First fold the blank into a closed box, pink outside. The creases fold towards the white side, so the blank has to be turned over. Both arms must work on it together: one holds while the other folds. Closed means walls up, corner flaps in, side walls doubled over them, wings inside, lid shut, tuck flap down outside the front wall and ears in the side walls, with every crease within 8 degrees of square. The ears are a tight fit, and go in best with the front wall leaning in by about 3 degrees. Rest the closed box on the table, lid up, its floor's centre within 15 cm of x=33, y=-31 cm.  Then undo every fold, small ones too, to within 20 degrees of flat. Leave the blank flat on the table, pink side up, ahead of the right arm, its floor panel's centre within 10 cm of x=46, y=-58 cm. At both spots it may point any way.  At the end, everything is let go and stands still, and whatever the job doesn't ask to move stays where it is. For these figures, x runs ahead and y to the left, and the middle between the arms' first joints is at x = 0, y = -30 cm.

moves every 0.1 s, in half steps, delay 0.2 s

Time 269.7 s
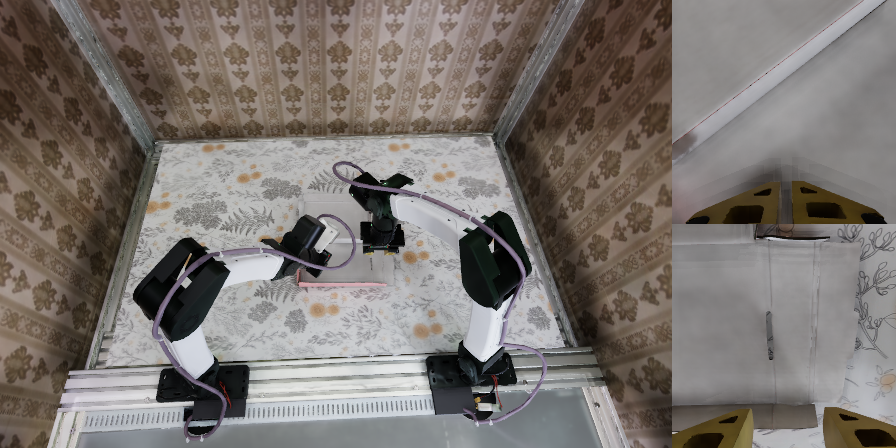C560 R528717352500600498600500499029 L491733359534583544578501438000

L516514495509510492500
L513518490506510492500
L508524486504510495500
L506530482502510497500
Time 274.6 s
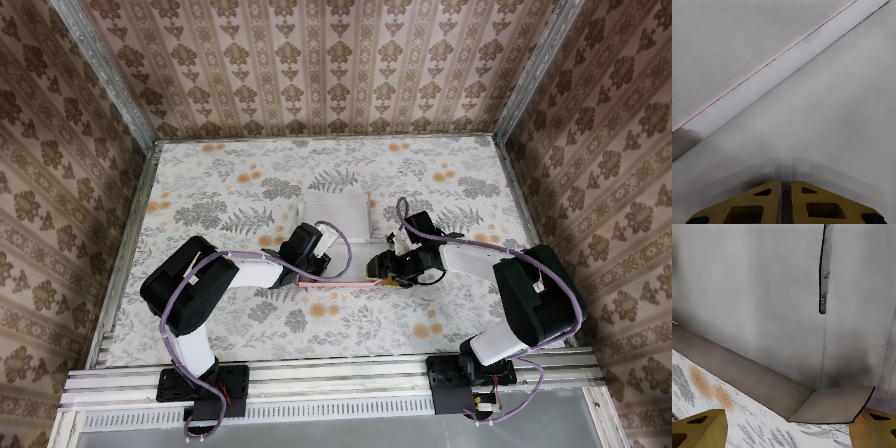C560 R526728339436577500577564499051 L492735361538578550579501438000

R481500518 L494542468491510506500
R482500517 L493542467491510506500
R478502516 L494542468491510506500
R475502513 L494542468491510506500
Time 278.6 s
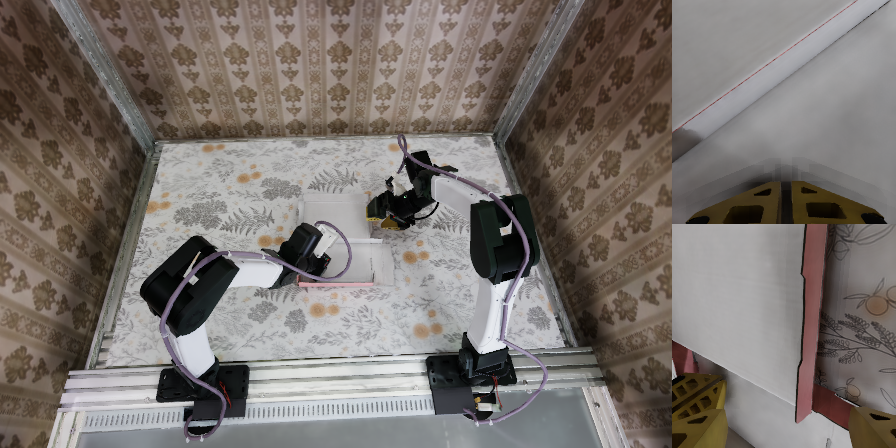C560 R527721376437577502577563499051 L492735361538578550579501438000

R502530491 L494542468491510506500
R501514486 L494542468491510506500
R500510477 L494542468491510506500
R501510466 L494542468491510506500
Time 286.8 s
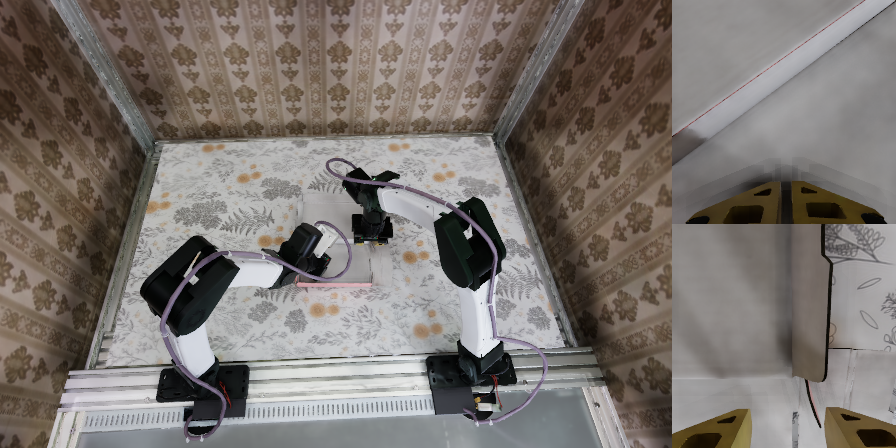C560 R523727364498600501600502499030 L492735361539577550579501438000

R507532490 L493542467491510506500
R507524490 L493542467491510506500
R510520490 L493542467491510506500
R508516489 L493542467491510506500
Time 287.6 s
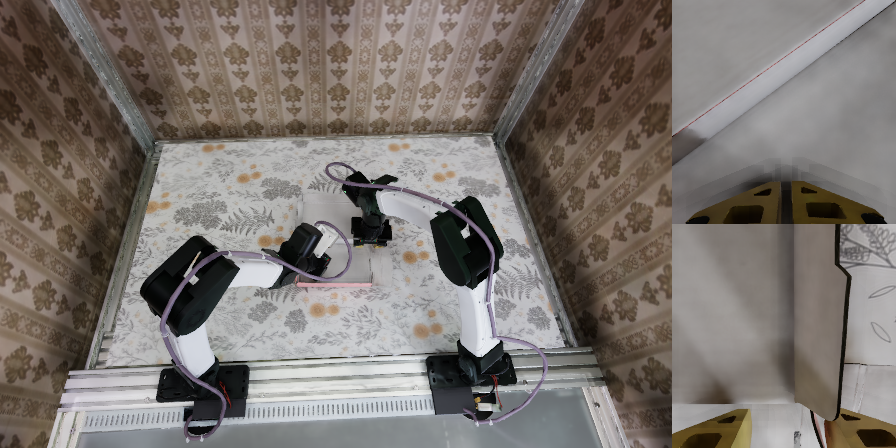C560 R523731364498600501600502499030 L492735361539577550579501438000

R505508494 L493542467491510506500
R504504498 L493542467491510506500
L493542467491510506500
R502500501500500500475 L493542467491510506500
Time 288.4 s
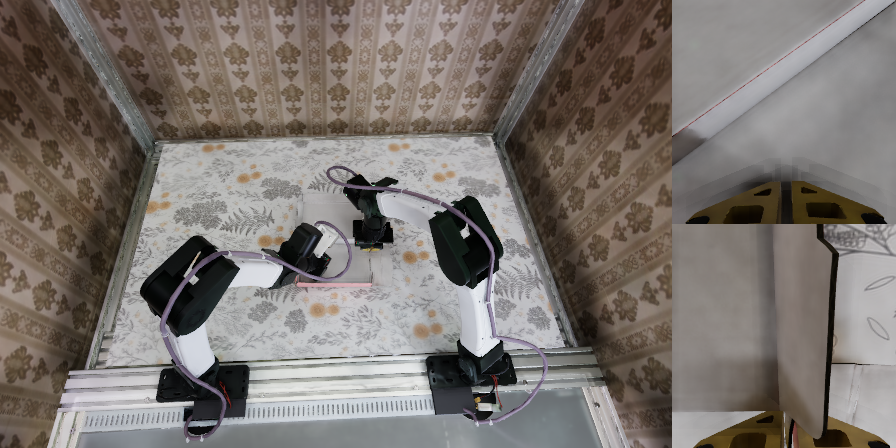C560 R524733363500600499600500499002 L492735361539577550579501438000

L493542467491510506500
L493542467491510506500
L493542467491510506500
L493542467491510506500
L493542467491510506500
L493542467491510506500
L493542467491510506500
L493542467491510506500
L493542467491510506500
L493542467491510506500
L493542467491510506500
L493542467491510506500
L493542467491510506500
L493542467491510506500
L493542467491510506500
L493542467491510506500
L493542467491510506500
L493542467491510506500
L493542467491510506500
R500498500500500500520 L493542467491510506500
R500498500500500500520 L493542467491510506500
R500498500500500500512 L493542467491510506500
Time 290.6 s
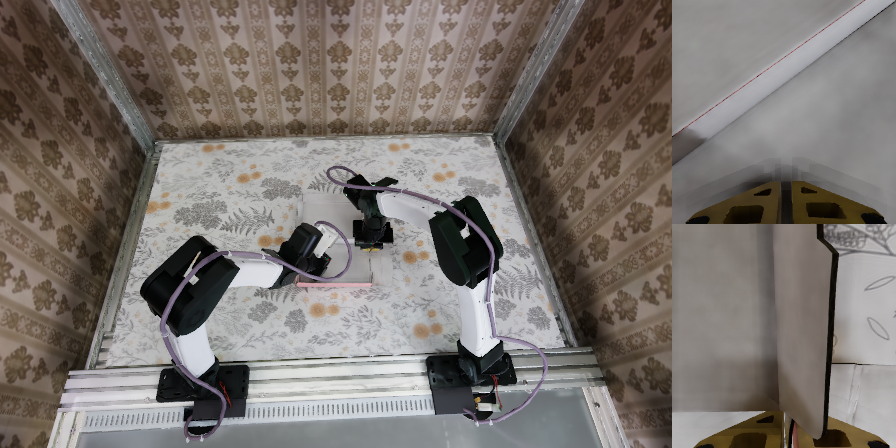C560 R524733363500600499600500499006 L492735361539577550579501438000

L493542467491510506500
L493542467491510506500
L493542467491510506500
L493542467491510506500
L493542467491510506500
L493542467491510506500
L493542467491510506500
R500474490 L493542467491510506500
R500448480 L493542467491510506500
R502448451 L493542467491510506500
R500448427 L493542467491510506500
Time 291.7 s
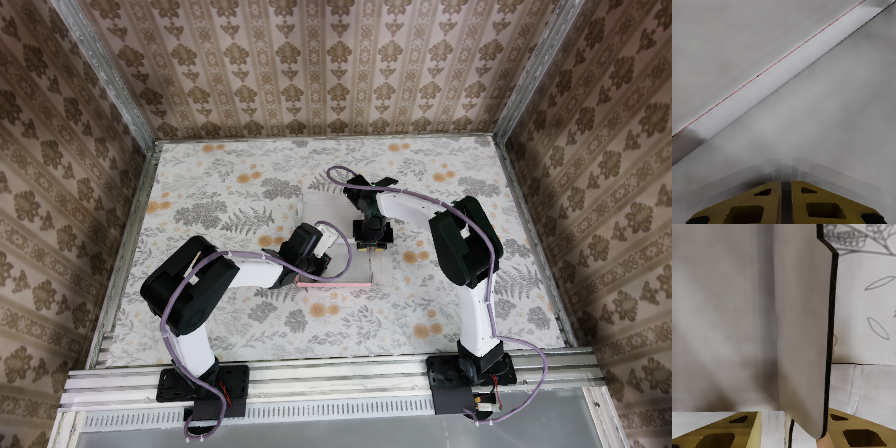C560 R524733363500600499600500499021 L492735361539577550579501438000

R497456428 L493542467491510506500
R497466428 L493542467491510506500
R500476437 L493542467491510506500
R501482438503506502500 L493542467491510506500
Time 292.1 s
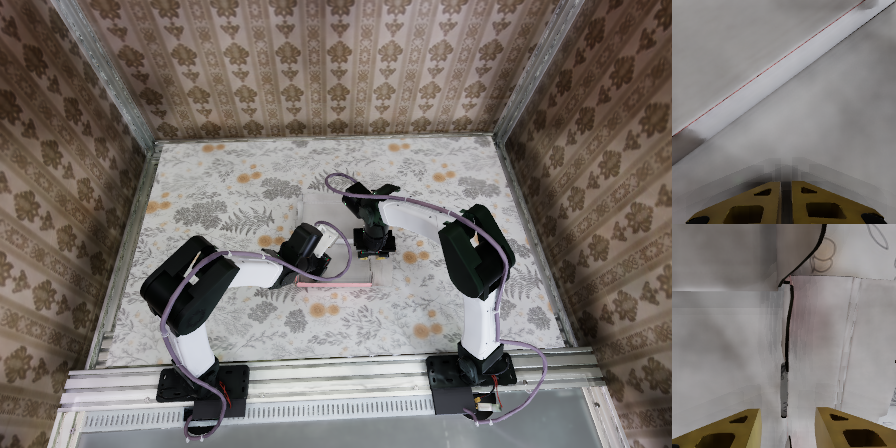C560 R524728352501600498600499501021 L492735361539577550579501438000

R494478458505506504500 L493542467491510506500
R490478483507506508500 L493542467491510506500
R491480498507504508500 L493542467491510506500
R494494498505504506500 L493542467491510506500
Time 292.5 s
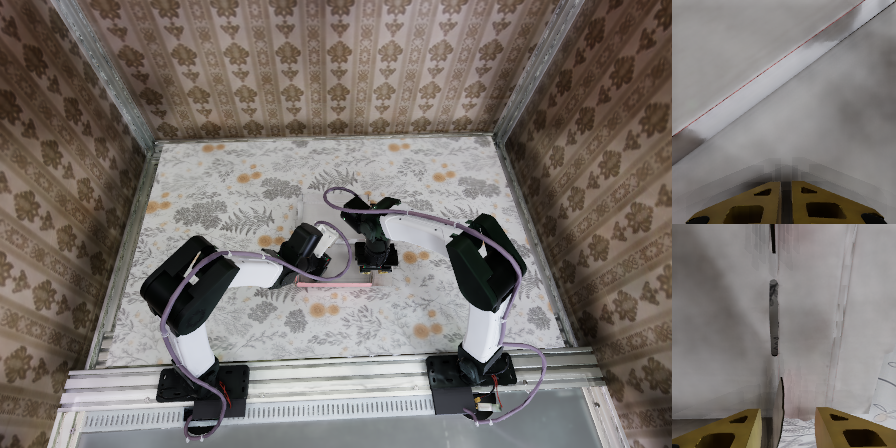C560 R525728344502600496600498500021 L492735361539577550579501438000

R494502498505504506500 L493542467491510506500
R492506497505504506500 L493542467491510506500
R490502500505502506500 L493542467491510506500
R489502502507502508500 L493542467491510506500
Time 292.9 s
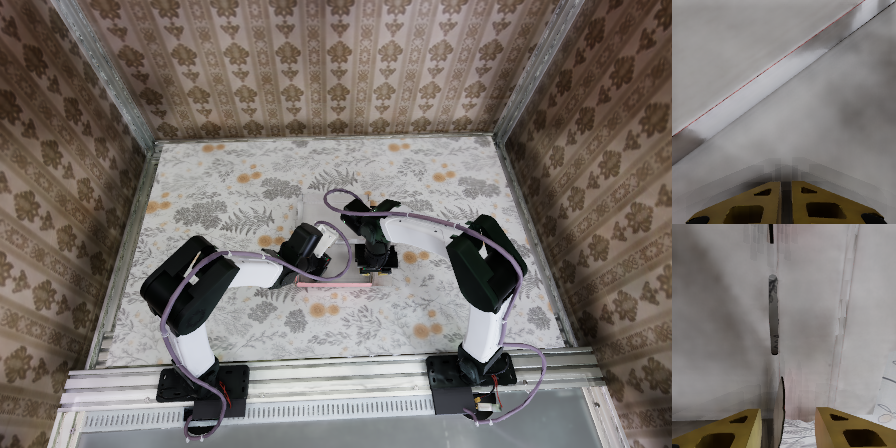C560 R526730343502600496600498499021 L492735361539577550579501438000

R487504500505502506500 L493542467491510506500
R490508497504502505500 L493542467491510506500
R490508497504502505500 L493542467491510506500
R491510496504502505500 L493542467491510506500
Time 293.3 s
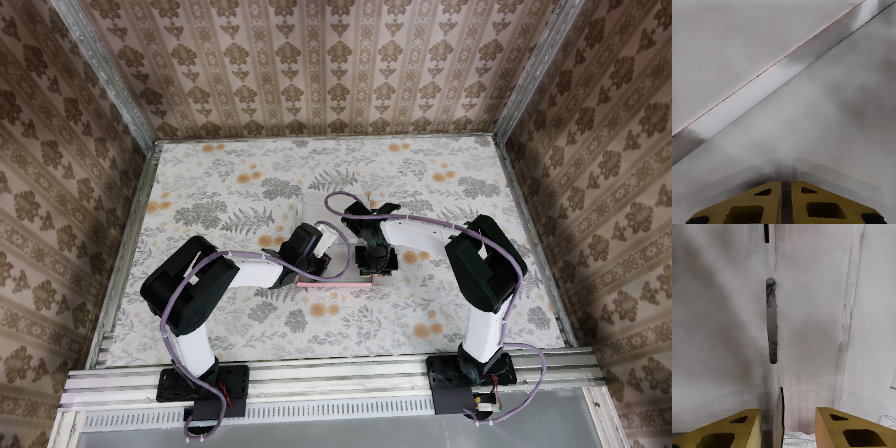C560 R525731343501600497600499499021 L492735361539577550579501438000

R491508496 L493542467491510506500
R491504498 L493542467491510506500
R490500500 L493542467491510506500
R491498498 L493542467491510506500
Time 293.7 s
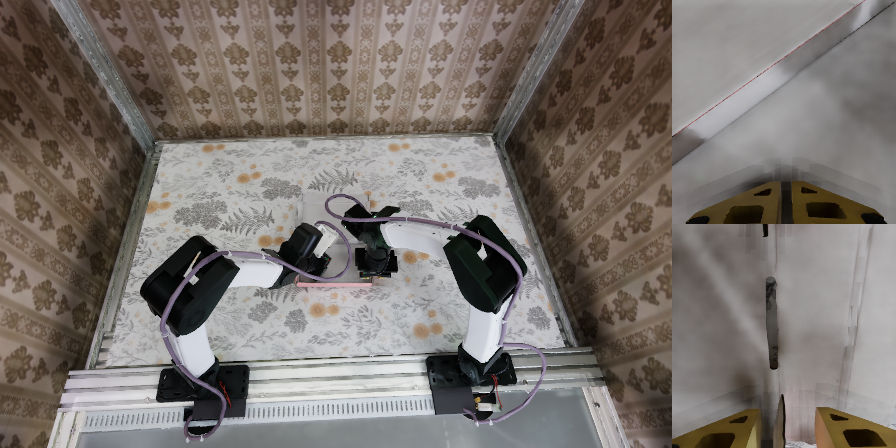C560 R525733343501600498600499499021 L492735361539577550579501438000

R492498497 L493542467491510506500
R494498495 L493542467491510506500
R495498496 L493542467491510506500
R497498498 L493542467491510506500
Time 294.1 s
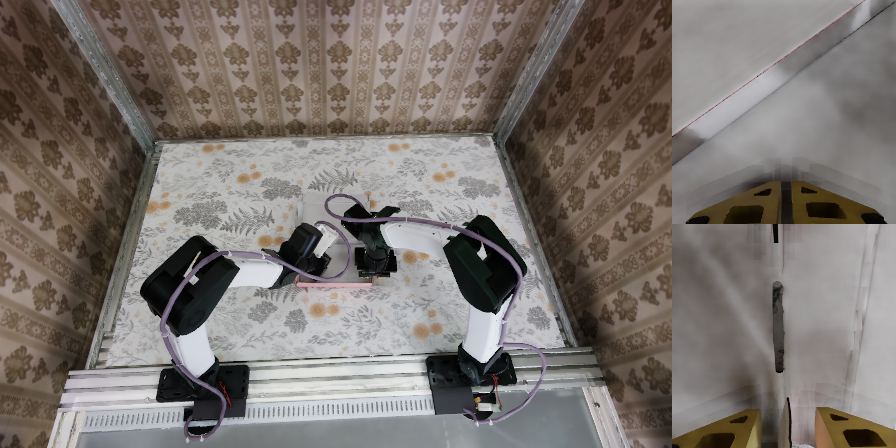C560 R525733343500600499600500499021 L492735361539577550579501438000

R497496500 L493542467491510506500
R497496500 L493542467491510506500
R497494500 L493542467491510506500
R497494500 L493542467491510506500
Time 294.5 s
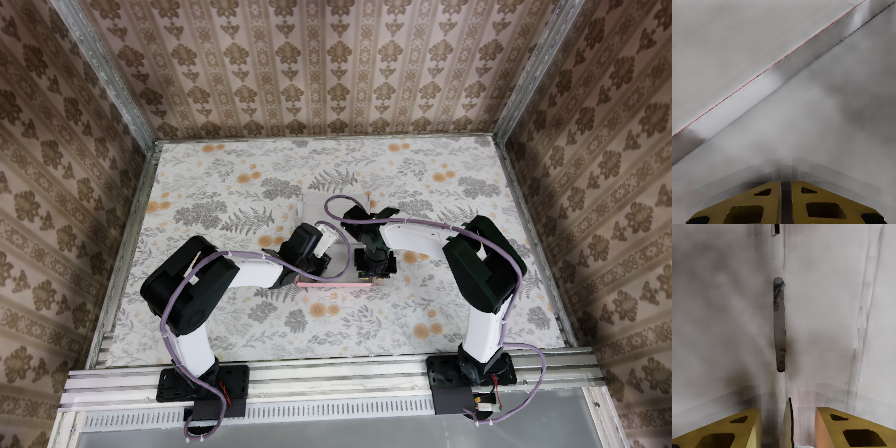C560 R525733343500600499600500498021 L492735361539577550579501438000

R499496502 L493542467491510506500
R499496502 L493542467491510506500
R499496502 L493542467491510506500
R499496502 L493542467491510506500
R499496502 L493542467491510506500
R499496502 L493542467491510506500
L493542467491510506500
R500498500501500498484 L493542467491510506500
R500498500501500498484 L493542467491510506500
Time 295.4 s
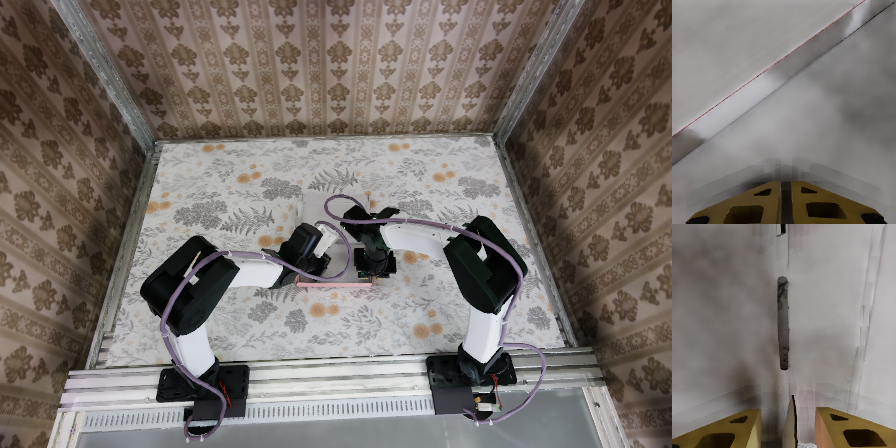C560 R524733343500600499600500498021 L492735361539577550579501438000

R500498500500500500493 L493542467491510506500
L493542467491510506500
L493542467491510506500
L493542467491510506500
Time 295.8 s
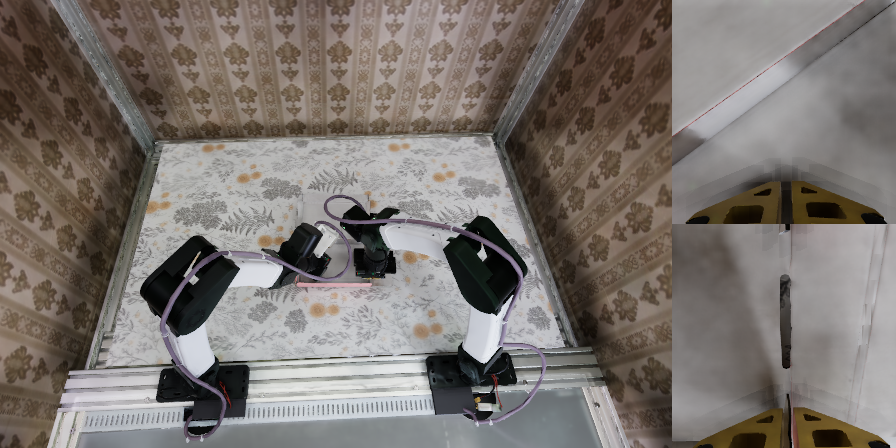C560 R524733343499600499600501498002 L492735361539577550579501438000

L493542467491510506500
L493542467491510506500
L493542467491510506500
L493542467491510506500
L493542467491510506500
L493542467491510506500
L493542467491510506500
L493542467491510506500
L493542467491510506500
L493542467491510506500
L493542467491510506500
L493542467491510506500
L493542467491510506500
L493542467491510506500
L493542467491510506500
L493542467491510506500
R500500500500500500518 L493542467491510506500
R500500500500500500518 L493542467491510506500
R500500500500500500510 L493542467491510506500
L493542467491510506500
L493542467491510506500
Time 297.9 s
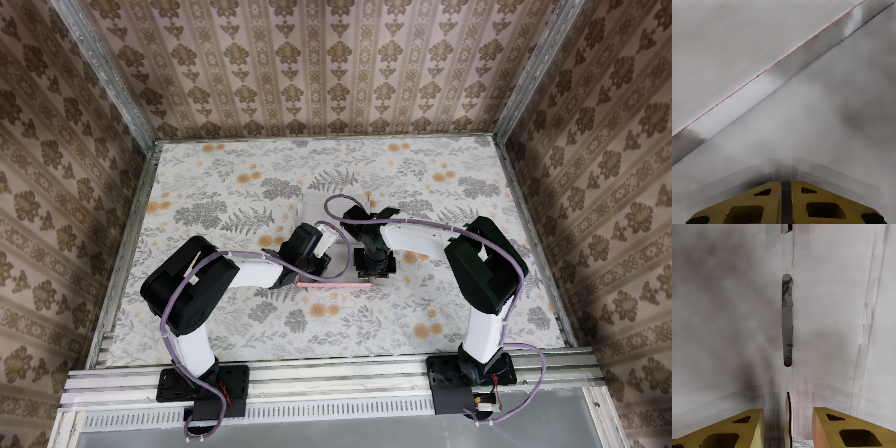C560 R524732343499600499600501498019 L492735361539577550579501438000

L493542467491510506500
L493542467491510506500
L493542467491510506500
L493542467491510506500
L493542467491510506500
R501470506 L493542467491510506500
R501436508 L493542467491510506500
R500440510 L493542467491510506500
R502458504 L493542467491510506500
R536486509498498506500 L493542467491510506500
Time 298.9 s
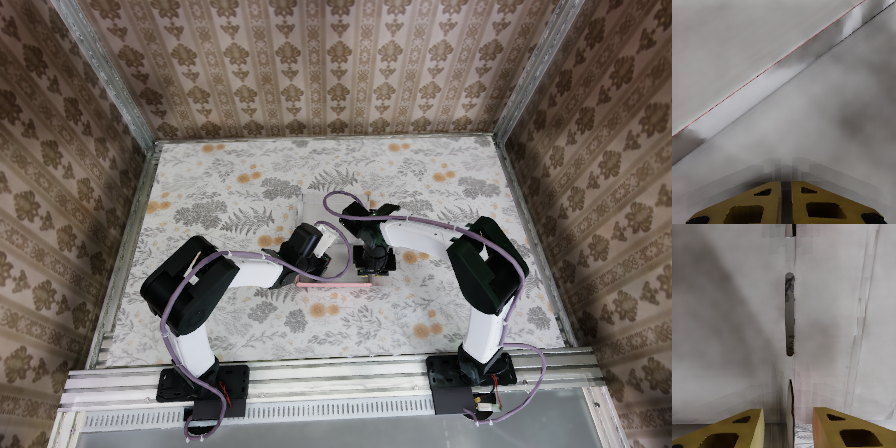C560 R523726344498600501600502498019 L492735361539577550579501438000

R562500521496498515500 L493542467491510506500
R581502536498498523500 L493542467491510506500
R574502538501494528500 L493542467491510506500
R540504530503488525500 L493542467491510506500
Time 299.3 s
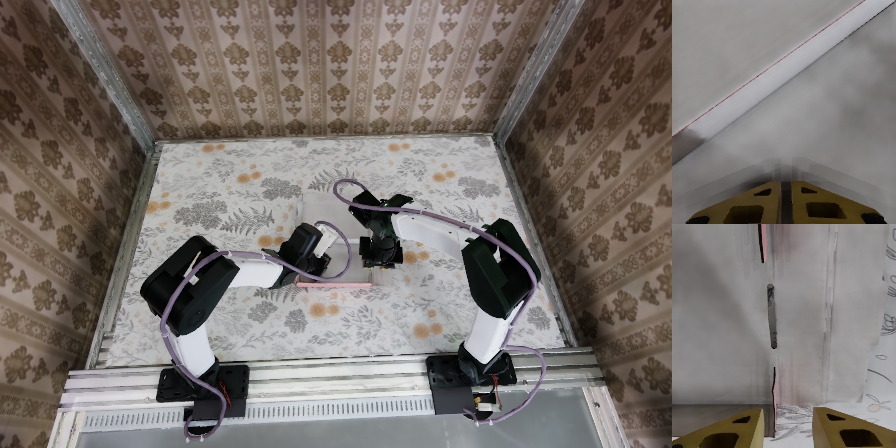C560 R531723347494600499600506494019 L492735361539577550579501438000

R509520514504484518514 L493542467491510506500
R494534508505486514514 L493542467491510506500
R490544503504488508518 L493542467491510506500
R494546505505492506511 L493542467491510506500
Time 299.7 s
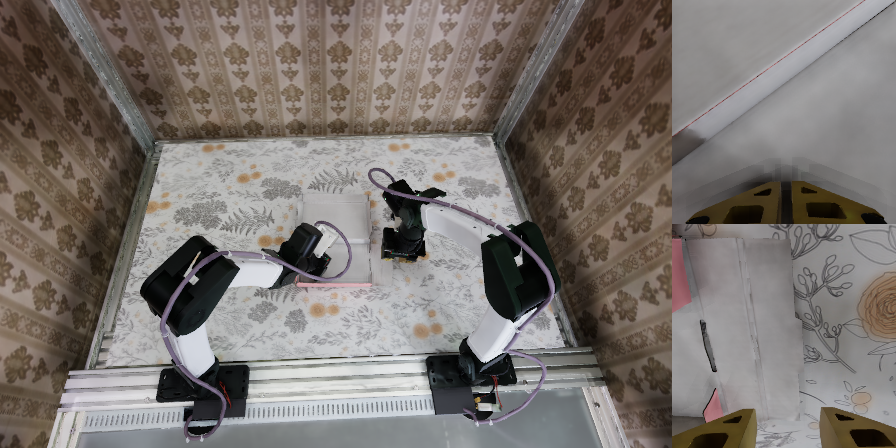C560 R538724350485599498599515494033 L492735361539577550579501438000

R493540510504492505506 L493542467491510506500
R494534508502494504500 L493542467491510506500
R495528506502494504500 L493542467491510506500
R496536505 L493542467491510506500
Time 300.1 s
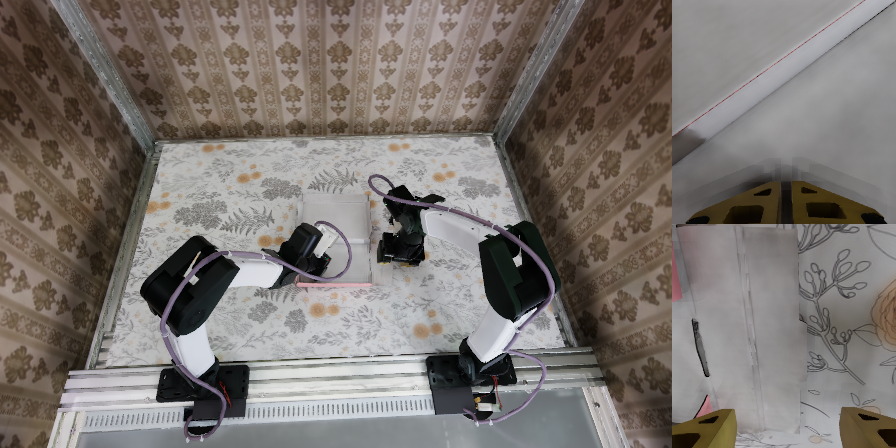C560 R538727350483599499599516496043 L492735361539577550579501438000

R497542500 L493542467491510506500
R497544500 L493542467491510506500
R497546500 L493542467491510506500
R497546500 L493542467491510506500
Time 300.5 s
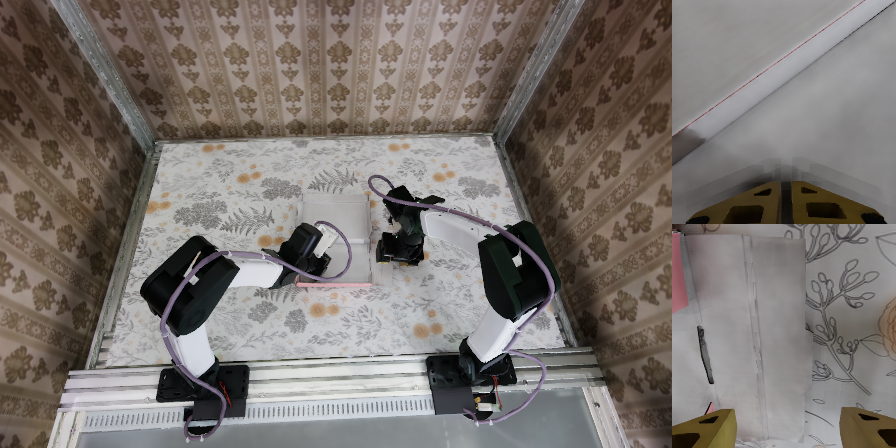C560 R537728350483598500598517497043 L492735361539577550579501438000

R497546500 L493542467491510506500
R498542499 L493542467491510506500
R498536499 L493542467491510506500
R498530499 L493542467491510506500
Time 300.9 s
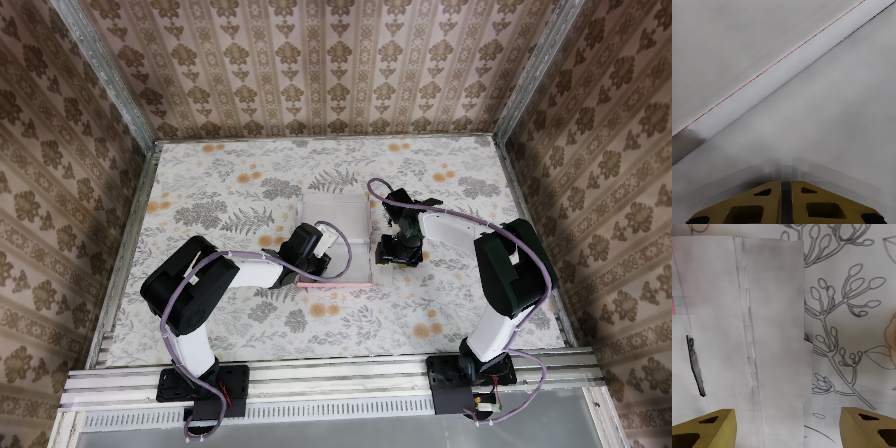C560 R537731350483598500598517497043 L492735361539577550579501438000

R498530499 L493542467491510506500
R498530499 L493542467491510506500
R500524497 L493542467491510506500
R500514500 L493542467491510506500
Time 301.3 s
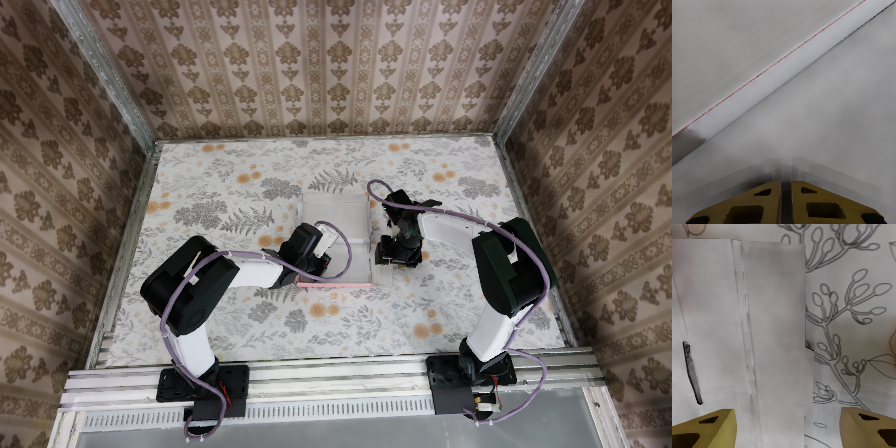C560 R537733350483598500598517497043 L492735361539577550579501438000

R499504502 L493542467491510506500
L493542467491510506500
R499502502 L493542467491510506500
R492502504 L493542467491510506500
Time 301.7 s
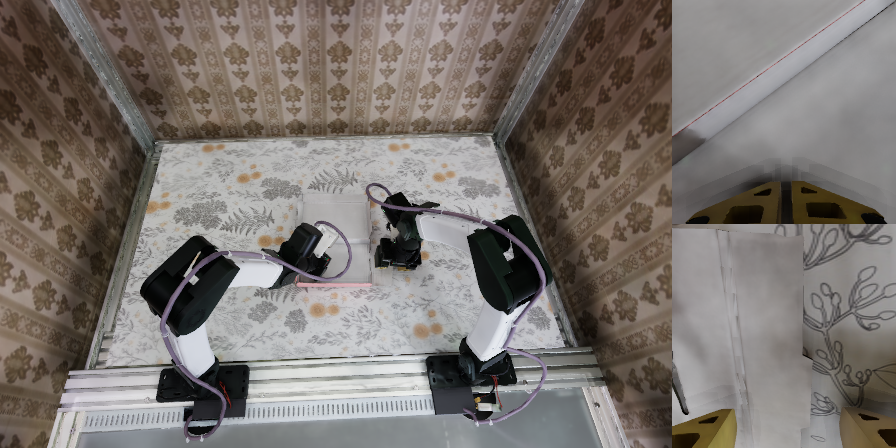C560 R537734350483599499599517498043 L492735361539577550579501438000

R485502504 L493542467491510506500
R478502503 L493542467491510506500
R474502505 L493542467491510506500
R468502506 L493542467491510506500
R465502506 L493542467491510506500
R474502505 L493542467491510506500
R479502504 L493542467491510506500
R485496504 L493542467491510506500
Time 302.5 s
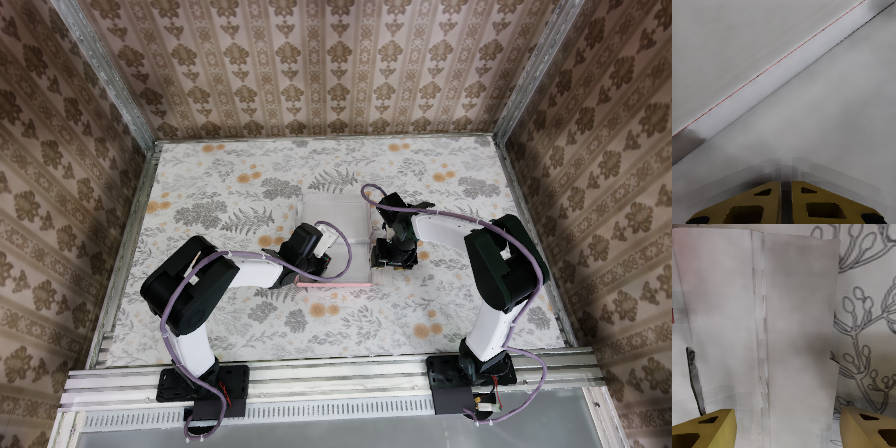C560 R535734350483599499599517500043 L492735361539577550579501438000

R486490502499504504500 L493542467491510506500
R486486502498504506500 L493542467491510506500
R488480503498504509500 L493542467491510506500
R488476503500504510500 L493542467491510506500
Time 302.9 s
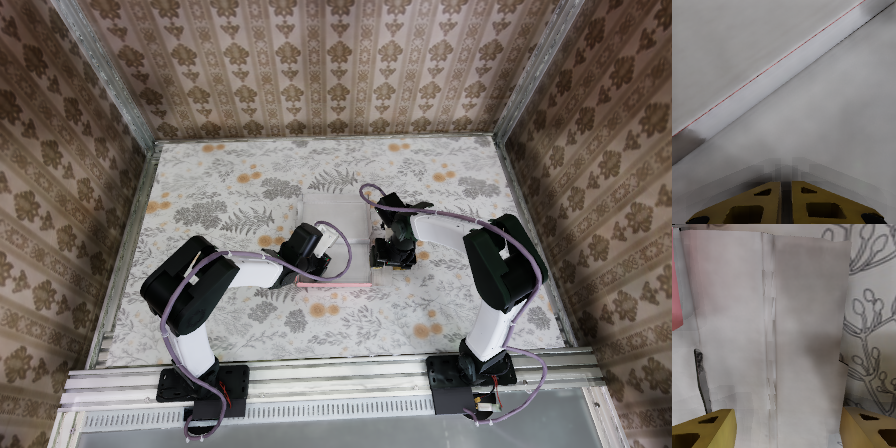C560 R534734350482598499598518500043 L492735361539577550579501438000

R486472505500504513500 L493542467491510506500
R482468504500504513500 L493542467491510506500
R482464504501502516500 L493542467491510506500
R482464504502502514500 L493542467491510506500
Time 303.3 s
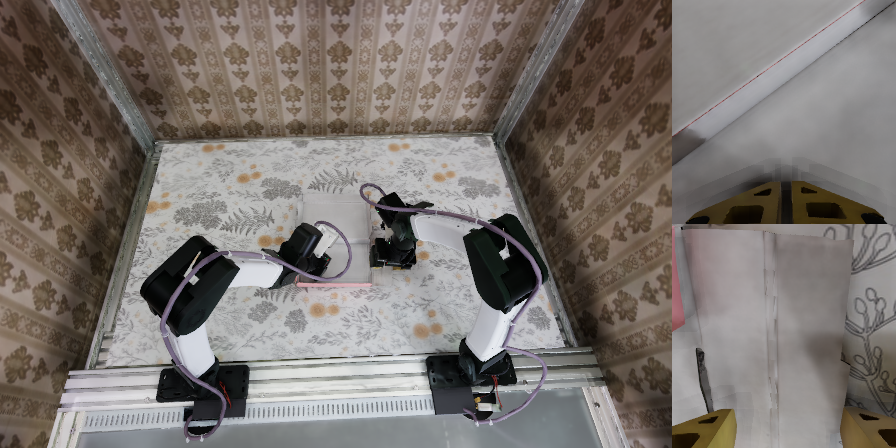C560 R534734350482598499598518500044 L492735361539577550579501438000

R482464504502502514500 L493542467491510506500
R482466504502502511500 L493542467491510506500
R482466504502502511500 L493542467491510506500
R482466504503500510500 L493542467491510506500
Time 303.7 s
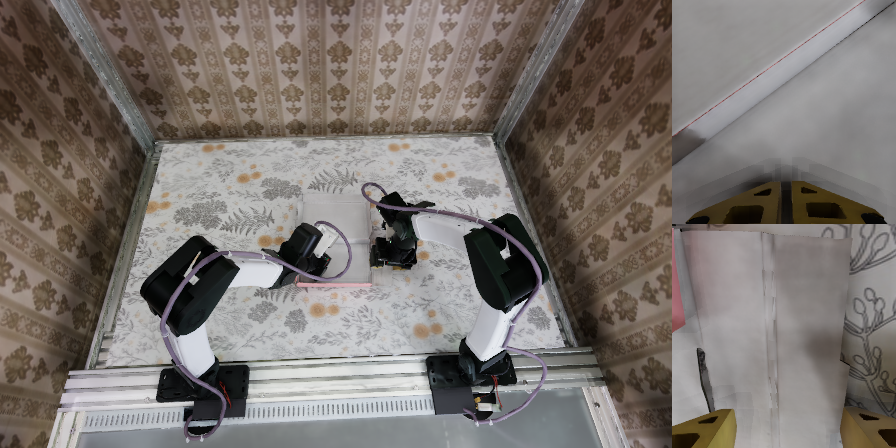C560 R534734350480598498598520499044 L492735361539577550579501438000

R482466504503500510500 L493542467491510506500
R484468505503502510500 L493542467491510506500
R485474506503502510500 L493542467491510506500
R486484505502502507500 L493542467491510506500
R490496503 L493542467491510506500
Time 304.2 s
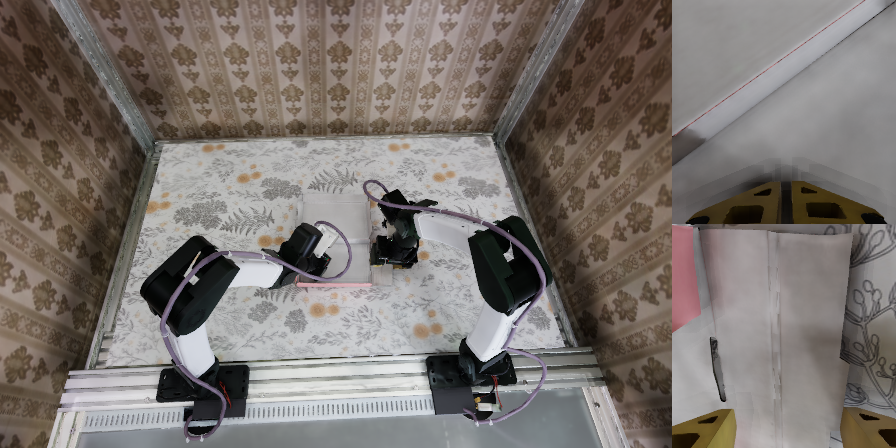C560 R534731350479598498598521499044 L492735361539577550579501438000

R492500504 L493542467491510506500
R492500504 L493542467491510506500
R492500504 L493542467491510506500
R495498504 L493542467491510506500
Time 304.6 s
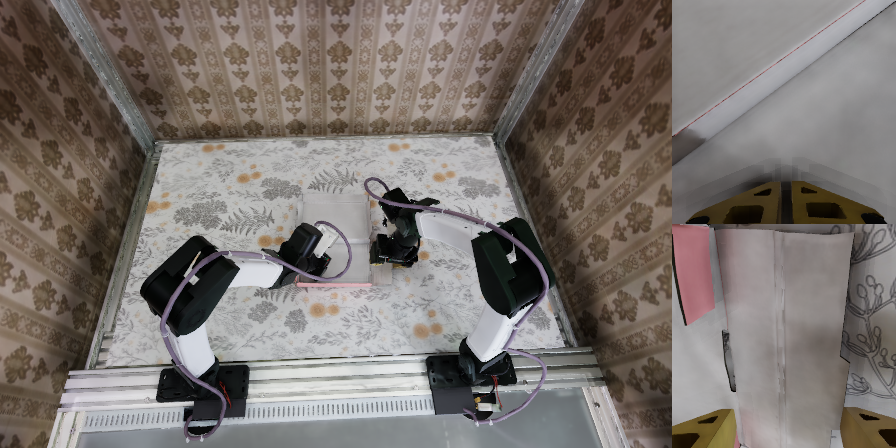C560 R533729350478597499597522498044 L492735361539577550579501438000

R495494504 L493542467491510506500
R495490504 L493542467491510506500
R495488504 L493542467491510506500
R502490504502498504500 L493542467491510506500
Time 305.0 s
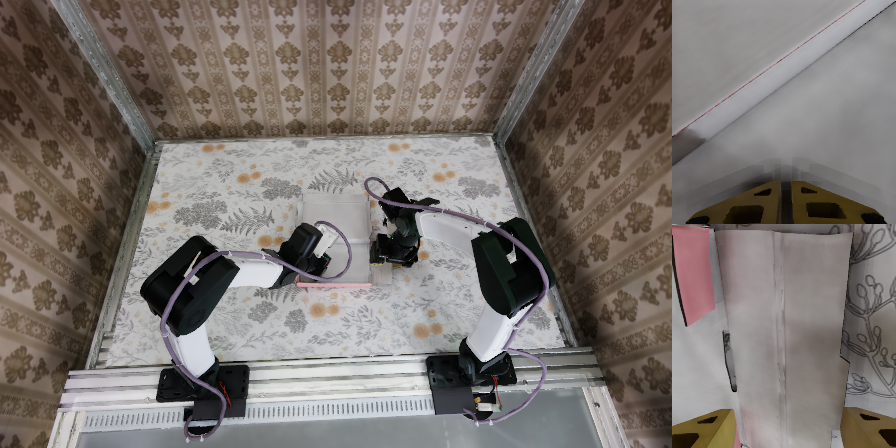C560 R533729350478597498597522497044 L492735361539577550579501438000

R508492503502498507500 L493542467491510506500
R509496502502498507500 L493542467491510506500
R516500502504498505500 L493542467491510506500
R522506501 L493542467491510506500
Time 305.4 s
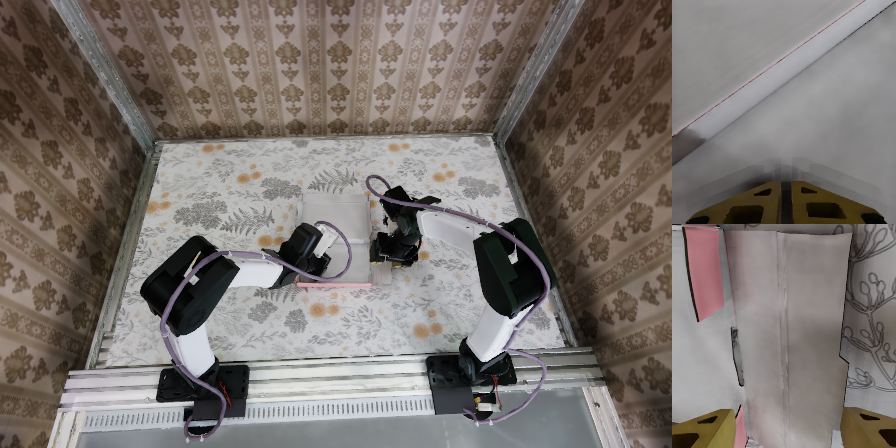C560 R532727350474597498596526496044 L492735361539577550579501438000

R523510500503494500500 L493542467491510506500
R524516498502494497500 L493542467491510506500
R532520494502496491500 L493542467491510506500
R536522492502498487500 L493542467491510506500
